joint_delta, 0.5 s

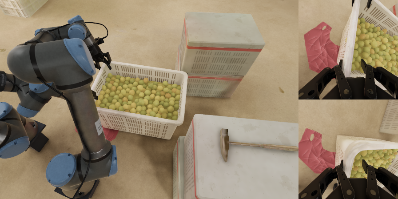R joints -55 -119 -83 -90 72 20, 537 69 281, 0 -47 -88, 52 -76 40, 56. L joints -121 -75 -151 -13 93 -57, 329 -17 283, 51 -11 -85, 51 -76 41, 56. Camera 42 -585 1073, 48 32 -82, 56 -83 0

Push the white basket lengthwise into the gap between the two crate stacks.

R494502499499497495501 L493497510492504494501
